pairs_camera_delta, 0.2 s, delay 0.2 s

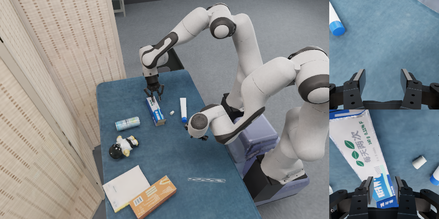R -52 -67 1405, 21 95 25, 98 -21 -3, 30. L 170 137 1212, 8 27 96, 82 52 -22, 48. Camera 1116, 0 -65 -76

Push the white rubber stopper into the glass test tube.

R: position x=+52 y=+24 z=-15 rotation rx=+20.8 ry=+15.0 rz=+13.1 grip=+1 | L: position x=+38 y=+93 z=-71 rotation rx=-9.5 ry=+14.9 rz=+25.4 grip=+1
